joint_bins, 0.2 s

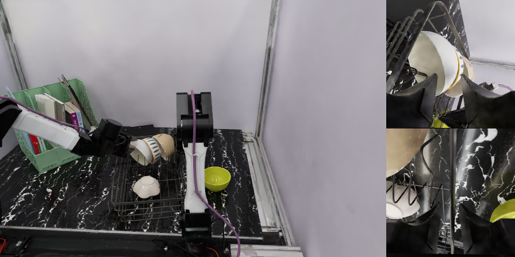R joints 5 106 79 -53 -13 -3, 338 -238 83, 14 23 -96, 18 -96 -21, 29. L joints -52 106 63 11 -40 -98, 381 -39 145, 91 -11 -40, 36 -29 89, 39. Camera -547 -319 732, 87 4 -48, 4 -100 0

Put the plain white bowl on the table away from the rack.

128 128 129 127 128 128 80 128 133 131 130 128 128 108
